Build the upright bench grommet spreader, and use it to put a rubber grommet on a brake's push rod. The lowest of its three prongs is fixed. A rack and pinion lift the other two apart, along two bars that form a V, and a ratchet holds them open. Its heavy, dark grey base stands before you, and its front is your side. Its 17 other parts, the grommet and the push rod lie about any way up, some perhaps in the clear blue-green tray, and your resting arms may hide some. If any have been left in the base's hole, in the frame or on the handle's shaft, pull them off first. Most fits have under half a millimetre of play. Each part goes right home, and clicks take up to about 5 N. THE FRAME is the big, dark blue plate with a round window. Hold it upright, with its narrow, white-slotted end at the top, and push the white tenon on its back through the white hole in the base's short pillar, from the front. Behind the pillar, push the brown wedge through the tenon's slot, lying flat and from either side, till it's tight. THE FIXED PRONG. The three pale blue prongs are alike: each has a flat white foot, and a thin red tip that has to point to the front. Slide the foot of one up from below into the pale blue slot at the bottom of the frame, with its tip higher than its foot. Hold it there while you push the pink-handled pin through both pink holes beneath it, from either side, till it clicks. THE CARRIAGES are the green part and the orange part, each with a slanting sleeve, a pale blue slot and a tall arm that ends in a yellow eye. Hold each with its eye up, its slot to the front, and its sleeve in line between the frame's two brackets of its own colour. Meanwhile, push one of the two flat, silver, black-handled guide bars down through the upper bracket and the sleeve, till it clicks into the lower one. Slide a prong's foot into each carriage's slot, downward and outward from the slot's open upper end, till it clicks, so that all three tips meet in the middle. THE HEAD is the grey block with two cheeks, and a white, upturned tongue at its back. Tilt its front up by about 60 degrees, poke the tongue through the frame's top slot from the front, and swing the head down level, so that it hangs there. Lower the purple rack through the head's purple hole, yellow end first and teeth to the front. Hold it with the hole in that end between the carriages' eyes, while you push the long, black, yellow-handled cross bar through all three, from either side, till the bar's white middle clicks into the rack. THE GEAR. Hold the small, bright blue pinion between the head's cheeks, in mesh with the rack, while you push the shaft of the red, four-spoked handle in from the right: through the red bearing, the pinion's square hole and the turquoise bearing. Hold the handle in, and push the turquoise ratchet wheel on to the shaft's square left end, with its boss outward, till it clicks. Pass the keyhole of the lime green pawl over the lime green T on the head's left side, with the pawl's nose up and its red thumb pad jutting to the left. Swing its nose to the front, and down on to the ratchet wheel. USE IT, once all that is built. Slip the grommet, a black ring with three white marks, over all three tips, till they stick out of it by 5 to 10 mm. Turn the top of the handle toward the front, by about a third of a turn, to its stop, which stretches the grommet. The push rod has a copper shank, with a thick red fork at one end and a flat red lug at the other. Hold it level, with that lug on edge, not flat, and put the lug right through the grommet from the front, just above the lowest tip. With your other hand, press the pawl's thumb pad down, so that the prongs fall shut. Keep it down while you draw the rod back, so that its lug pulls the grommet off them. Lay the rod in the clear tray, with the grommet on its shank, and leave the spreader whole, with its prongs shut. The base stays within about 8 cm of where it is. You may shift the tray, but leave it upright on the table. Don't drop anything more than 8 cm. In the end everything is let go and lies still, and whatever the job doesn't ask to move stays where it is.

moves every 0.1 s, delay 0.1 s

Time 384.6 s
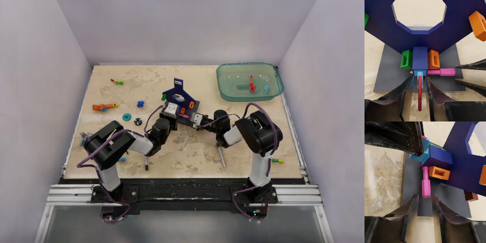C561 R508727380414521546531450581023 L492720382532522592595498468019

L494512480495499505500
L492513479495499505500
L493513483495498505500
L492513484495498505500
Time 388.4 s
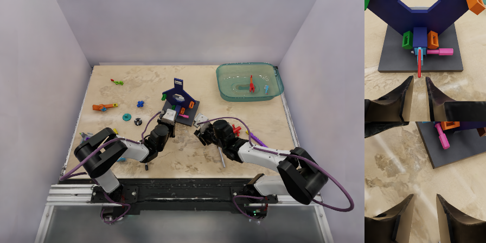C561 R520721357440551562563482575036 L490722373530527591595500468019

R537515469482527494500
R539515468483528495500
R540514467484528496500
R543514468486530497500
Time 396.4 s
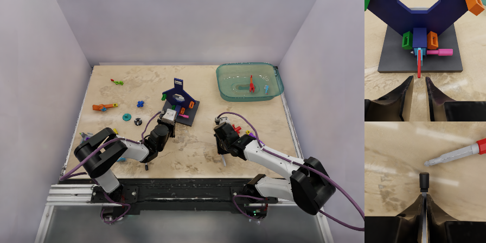C561 R547732342490585551598500518006 L490721373531527591595500468019

hold
hold
hold
hold
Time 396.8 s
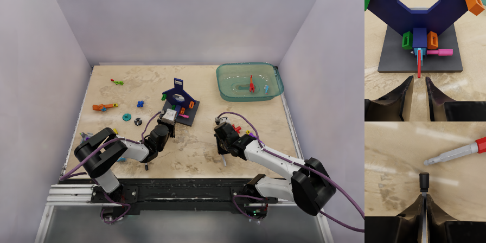C561 R547732342491585551598500518006 L490721373531527591595500468019

L498499495
L496497490
L495496486498502500500
L493497484496504501500
L492502489492506502500
L493508494489508503500
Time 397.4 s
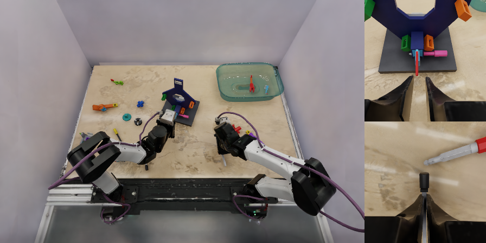C561 R547732342491585551598500518006 L490717370534525591594498465019

L493513497486509504504
L493514500485509503500
R500490501 L497508501486510501509
R499480502502500499495 L500501501487511499506
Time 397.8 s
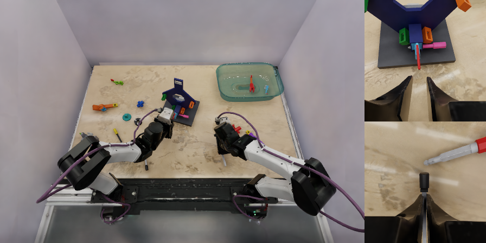C561 R547731342491585551598500518006 L488718369541534585591496458023

R493470508507497496495 L500498500486512498510
R489466513512495493495 L499498498486512497506
R485472516516494489495 L498497496485512496510
R484477518519494487495 L497498493484513496506
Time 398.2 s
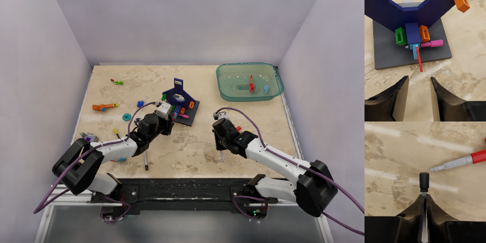C561 R542722345488581558598499521006 L487716370549541577586489451034

R482481521522495486495 L496496491482514495508
R477480525524496487495 L495493489481514494505
R470476527527497490495 L494491486480514493500
R465472529528497492495 L494490482479515492500
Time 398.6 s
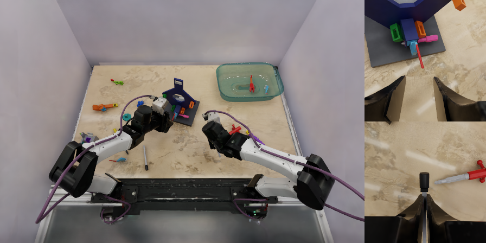C561 R535717349491571570594484529006 L485714369559548565580478444042

R474477523523499494495 L496494483483512494500
R472478521522499495495 L495494482483512493500
R469479520522499495495 L495493480483512493500
R469482517520499496495 L494491484485510493500
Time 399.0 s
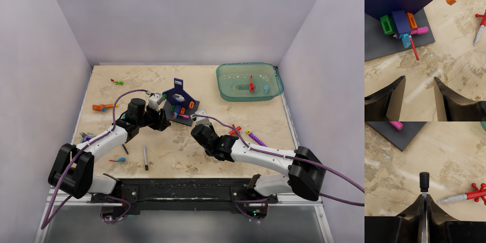C561 R526712354491557582591472529006 L484712366568553551572464441043

R464484515520499496495 L492487485484510492500
R461484513521499496495 L492487483483511491500
R464485511519499497495 L493489484484510491500
R461489508519499497495 L492490484482511490500
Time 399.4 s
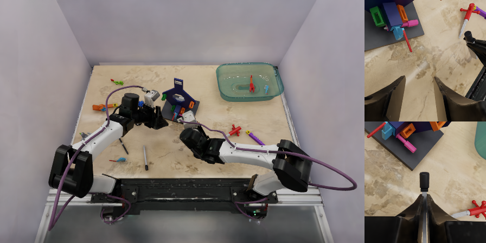C561 R515709357489544589588463529006 L481707364575553540565451442043

R461490507519500497495 L493494482479511489500
R466491506517501498495 L493496485481510490500
R465495502516501498495 L494497486482509490500
R470496500515502498495 L495498487483509491500
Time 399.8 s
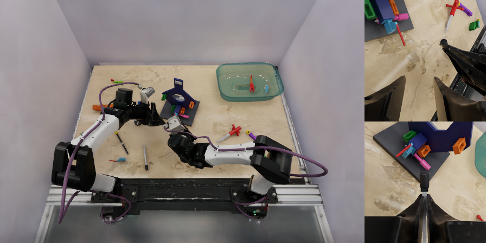C561 R503710358487532594585454527006 L479704362582550528557438446043

R470497499515502499495 L496498490484508491500
R478499498512502499495 L496498492487506492500
R483497497509502500495 L497499492490505494500
R486494497508503501495 L498499492493504495500
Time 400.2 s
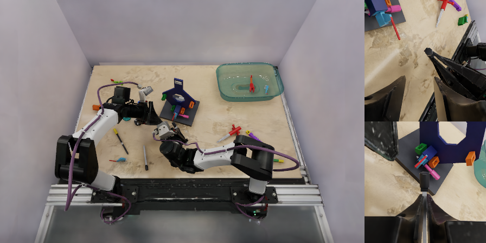C561 R494711358486522597583449523006 L478703360586548519550429451043

R486494496506503501495 L499499495495503497500
R488499495505502500495 L499499497496502497500
R491503495504502499495 L498500498496502497500
R492504496504502499495 L498500498496501498500
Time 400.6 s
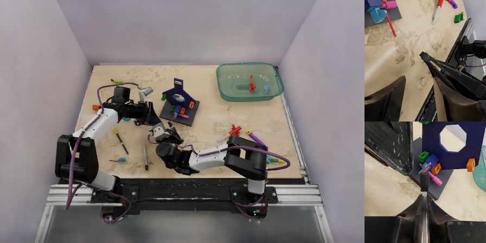C561 R490709357487517598583449520006 L478703359587547516548427452043

R492504495503502499495 L499500499497501499500
R491503495503501499495 L500499498
R494502495503501499495
R496503496
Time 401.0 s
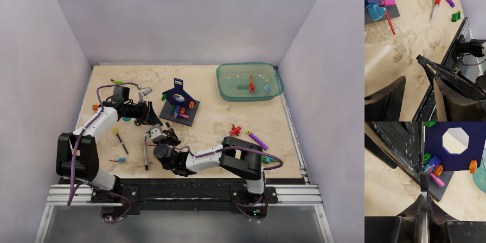C561 R487709357487515598583448519006 L477703359588546514547425453043

R499504497
R500504497
R500503497
R500504497
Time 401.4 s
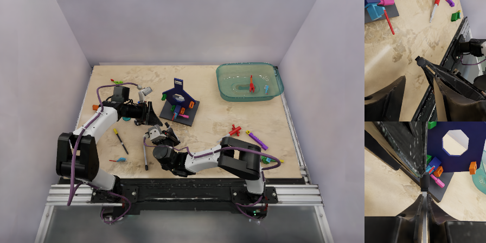C561 R486709357487513598583447518006 L477703359588546513546425454043

R500504497
R500503498
hold
hold
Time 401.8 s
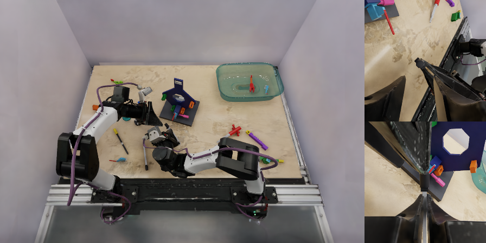C561 R486710356488513598583447517006 L477703359588546513546425454043

hold
L505502501
L510503502500501501500
L514505503
L516507503
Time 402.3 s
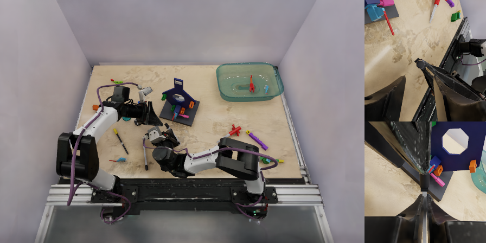C561 R486710356488512599583447517006 L478703359588546513546425453043

L514507504
L510506505
L508507504
L508509503
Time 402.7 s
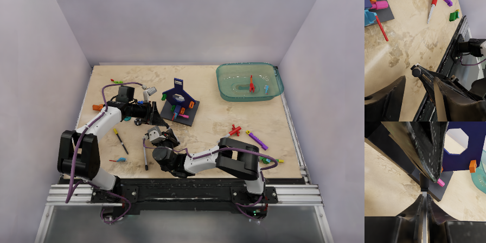C561 R486710356488512599583447517006 L482703359589545512545425452043

L509511502
L509512502
L506512501498499502500
L504512500498498502500
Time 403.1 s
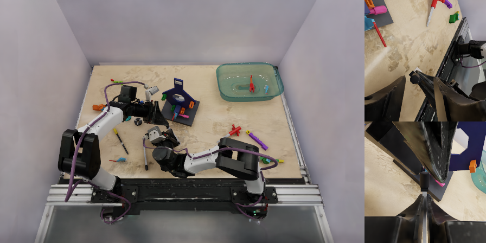C561 R486710356488512599583447517006 L484703360589545512544425451043

L502511499498498502500
L501509499499498502500
L501509498
L501509498498499502500
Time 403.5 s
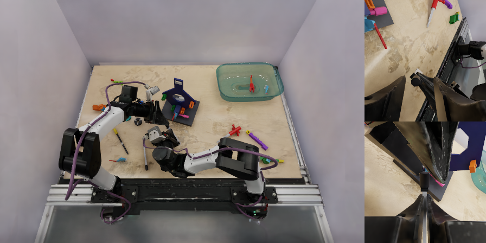C561 R486710356488512599583447517006 L485704361589545512545425451043

L501509497498499502500
L501507498
L500505499
L500502500
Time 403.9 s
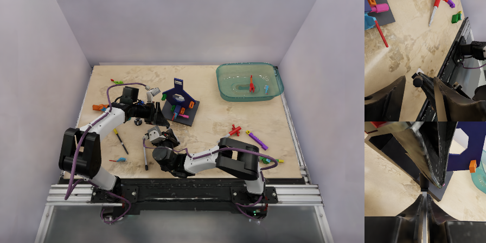C561 R486710356488512599583447517006 L485706360588546512546425453043

hold
hold
hold
L500500500500500500460
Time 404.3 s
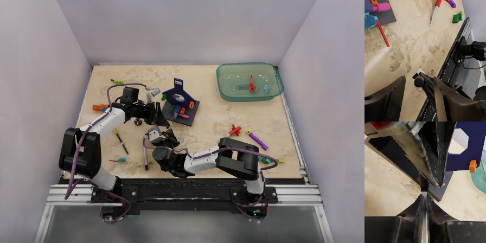C561 R486710356488512599583447517006 L485706360588547512547425453043

L500500500500500500460
L500499500500500500470
L500499500500500500489
L500499500500500500489
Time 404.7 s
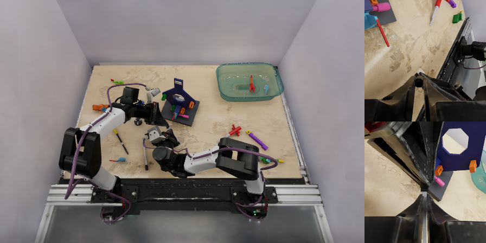C561 R486710356488512599583447517006 L485706360588547512547425453013

L500499500500500500488
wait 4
R500501500500500500515
R500501500500500500515
R500501500500500500513
hold
hold
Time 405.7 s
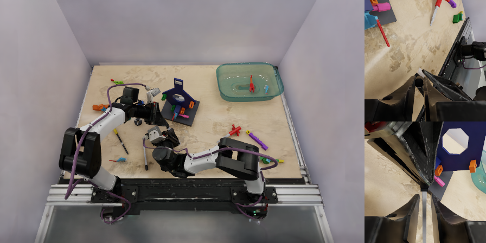C561 R486710356488512599583447517020 L485706360587547512547425453013

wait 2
R501500495
R501500491
R502499488
R503498487
R506496490
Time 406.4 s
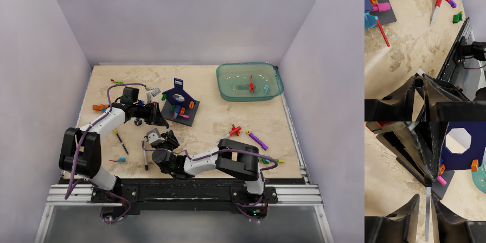C561 R485711353486513598582445519020 L485706360587547512547425453013

R507495491500503502500
R506493490500503502500
R506492489500502503500
R505490491500502504500
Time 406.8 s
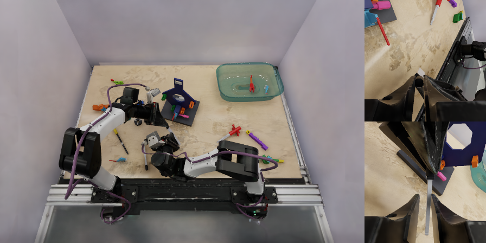C561 R486712351487514598580443518020 L485706360587547512547425454013

R504489494500502504500 L501498501
R503488497501502505500 L500498502
R503488498501502505500 L501498502
R503487499501502505500 L501498502
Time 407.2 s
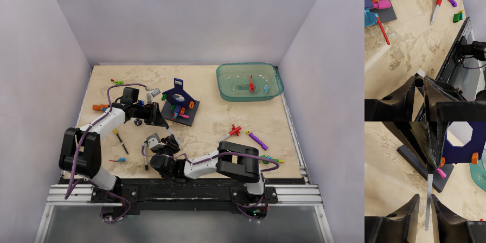C561 R487713349488514598580443519020 L485707360587548512547425454013

R503487499501501505500 L500498502
R503488499501501505500 L500498501
R503490500501502504500
R502495501
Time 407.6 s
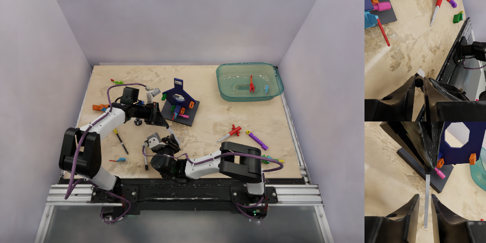C561 R487710349487514598582445518020 L485706360587547512547425453013

hold
hold
hold
hold
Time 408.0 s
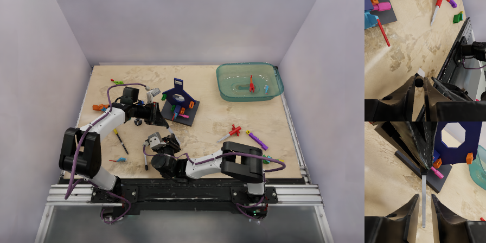C561 R487709349488513598583446517020 L485706360587547512547425453013

hold
R500500492
R501499483
R513496481498503503500
R525493483495506504500
R540490498494511507500
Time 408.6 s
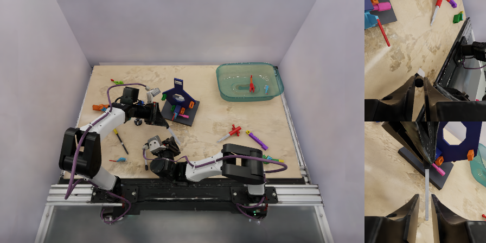C561 R487709345488513598584449517020 L485706360587547512547425453013

R549492510493514508500
R548498516493514507500
R552503521493515505500
R553505521493515504500
